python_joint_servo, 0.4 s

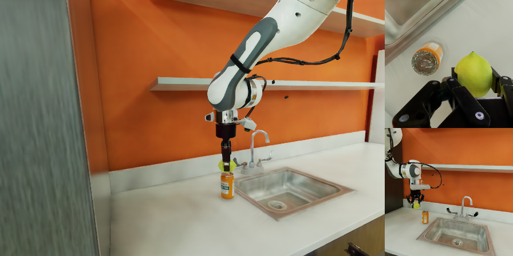R joints 9 7 0 -129 -2 136 -48, 531 73 280, 1 -2 -100, -82 57 -2, 46. Camera -45 454 522, 91 -39 -13, -40 -92 -4
arm.servo_j([0.151, 0.123, -0.005, -2.247, -0.038, 2.371, -0.833])
arm.gripper.move(0.046)

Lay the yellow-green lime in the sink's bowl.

arm.servo_j([0.072, 0.140, -0.063, -2.264, -0.012, 2.428, -0.912])
arm.gripper.move(0.006)
